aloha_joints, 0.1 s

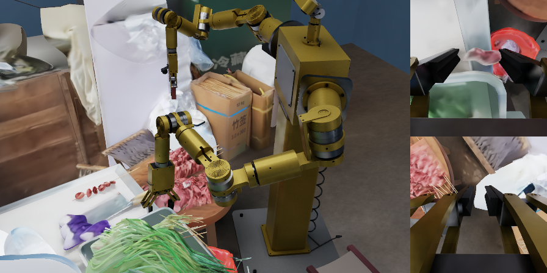R joints -38 34 67 -97 70 124 35, 430 -452 237, 1 2 -100, 5 -100 -2, 19. L joints 14 73 -13 -68 -68 97 7, 521 280 151, 8 8 -99, -94 -31 -10, 65. Camera 497 1558 1369, -9 -82 -56, -99 11 0
[0.240, 1.271, -0.231, -1.189, -1.187, 1.692, 0.130, 0.71, -0.664, 0.596, 1.169, -1.696, 1.213, 2.171, 0.605, 0.21]

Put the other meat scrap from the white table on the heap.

[0.240, 1.270, -0.231, -1.191, -1.187, 1.692, 0.130, 0.62, -0.664, 0.596, 1.169, -1.696, 1.213, 2.171, 0.605, 0.20]
